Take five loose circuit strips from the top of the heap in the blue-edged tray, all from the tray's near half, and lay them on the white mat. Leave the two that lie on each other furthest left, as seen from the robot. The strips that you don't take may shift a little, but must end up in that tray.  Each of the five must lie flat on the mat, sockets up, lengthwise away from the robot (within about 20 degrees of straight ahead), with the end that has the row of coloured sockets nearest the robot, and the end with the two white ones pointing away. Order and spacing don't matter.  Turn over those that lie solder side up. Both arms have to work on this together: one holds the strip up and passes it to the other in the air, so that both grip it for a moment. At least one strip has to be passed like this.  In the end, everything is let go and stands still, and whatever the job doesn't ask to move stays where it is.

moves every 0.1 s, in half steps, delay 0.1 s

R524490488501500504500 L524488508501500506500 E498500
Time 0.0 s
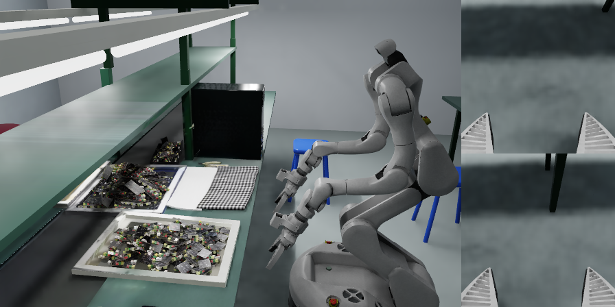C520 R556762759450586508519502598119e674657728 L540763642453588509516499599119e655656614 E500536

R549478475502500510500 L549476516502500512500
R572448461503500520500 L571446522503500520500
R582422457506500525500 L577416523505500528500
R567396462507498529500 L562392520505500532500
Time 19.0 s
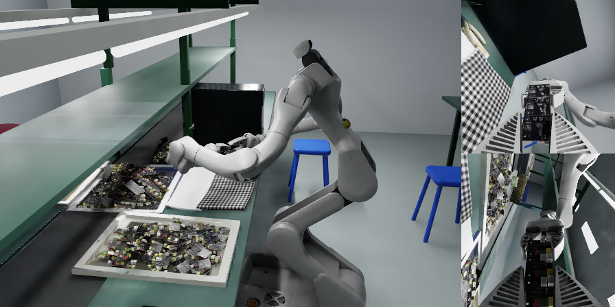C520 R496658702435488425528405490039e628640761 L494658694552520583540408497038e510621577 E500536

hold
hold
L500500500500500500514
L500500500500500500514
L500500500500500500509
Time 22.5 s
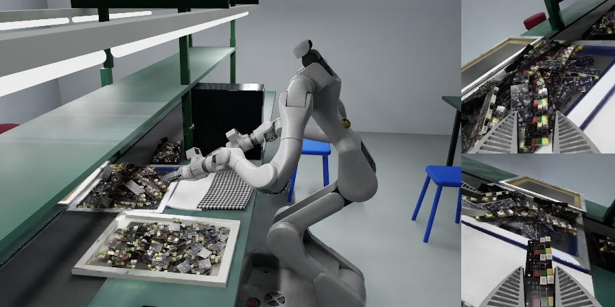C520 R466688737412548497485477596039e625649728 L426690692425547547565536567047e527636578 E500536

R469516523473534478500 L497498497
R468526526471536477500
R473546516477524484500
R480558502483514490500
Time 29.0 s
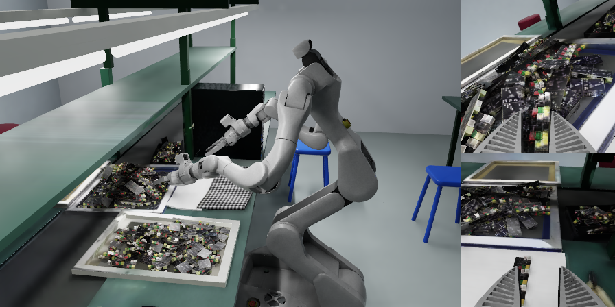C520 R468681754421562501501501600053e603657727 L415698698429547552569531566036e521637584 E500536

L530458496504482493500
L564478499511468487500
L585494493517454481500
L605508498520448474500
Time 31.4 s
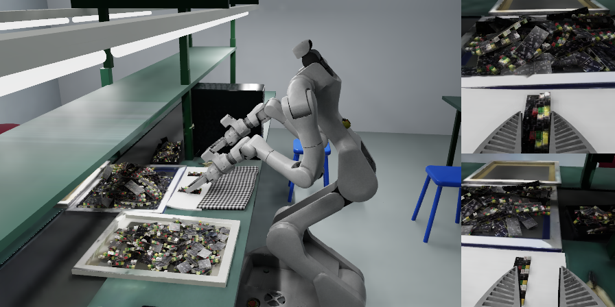C520 R468681754421562501501501600053e603657727 L450703693423563510512499599036e567658621 E500536

L500500500500500500515
L500500500500500500510
hold
hold
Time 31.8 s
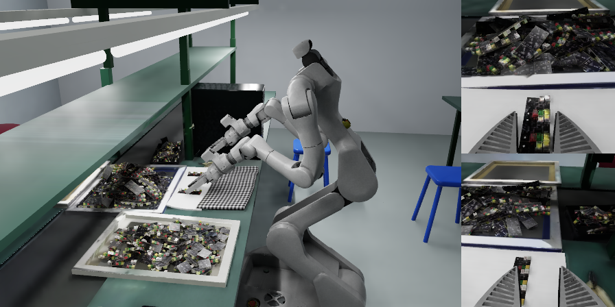C520 R468681754421562501501501600053e603657727 L450703693423563510512499599050e567658621 E500536

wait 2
L500478500
L498458501
L480436501499506502500
L462420506495514505500e472502524
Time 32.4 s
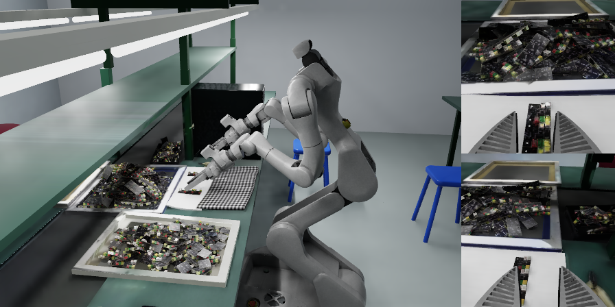C520 R468681754421562501501501600053e603657727 L449697692423563510512499599050e565658622 E500536

L429430507491522511500e438504501
L410450511489530513500
L391470505486534518500
L385486505484534519500
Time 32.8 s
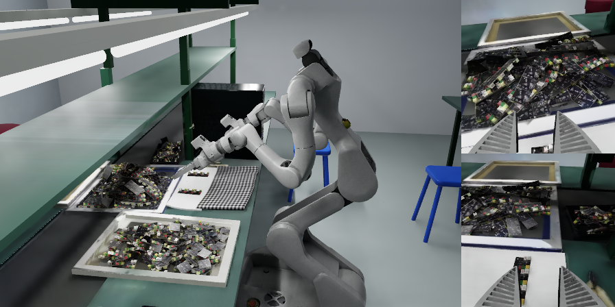C520 R468681754421562501501501600053e603657727 L434685694421558520529506596050e553657619 E500536

L388500502484532519500
L392506499484530519500
L416512496487522514500
L439510496491516511500
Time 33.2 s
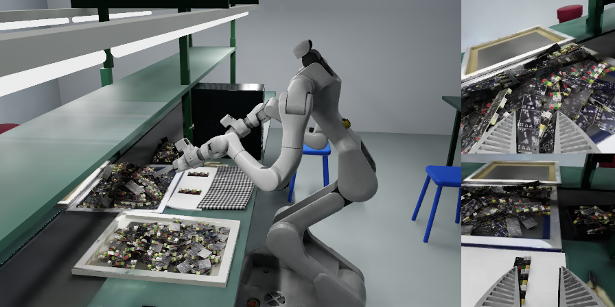C520 R468681754421562501501501600053e603657727 L414686696420551533547519586050e533652605 E500536

L468504496495508505500
L486500494
hold
hold
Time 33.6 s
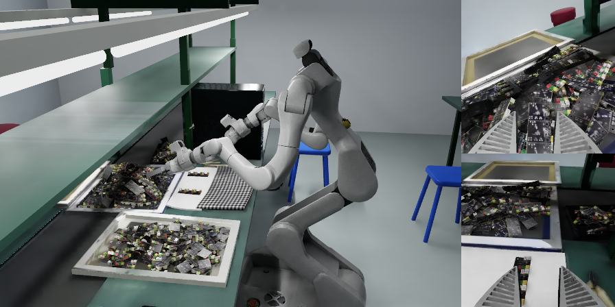C520 R468681754421562501501501600053e603657727 L408686696420549535551523583050e527649601 E500536

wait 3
L488516508496500495500
L475530515493498491500
L469532521493498491500
L466528520496498493500
L473520514
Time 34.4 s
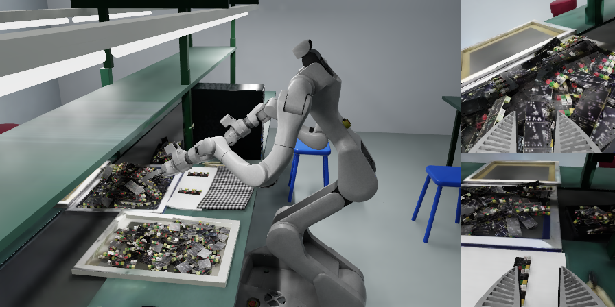C520 R468681754421562501501501600053e603657727 L403692698422554533551524582050e521648606 E500536

L483512513
L486510510
L484508511
L490504507500500500495
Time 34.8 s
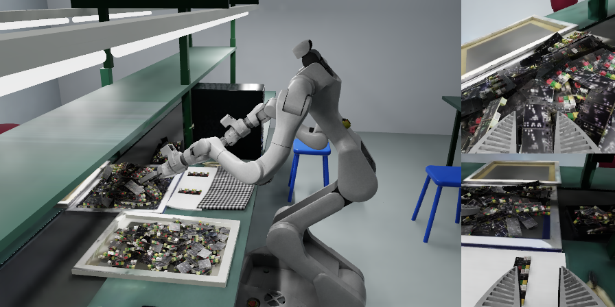C520 R468681754421562501501501600053e603657727 L399695700423555532551524582050e518646609 E500536

L497500505500500500495
L501498504500500500494
L501500502500500500494
L501500502500500500494
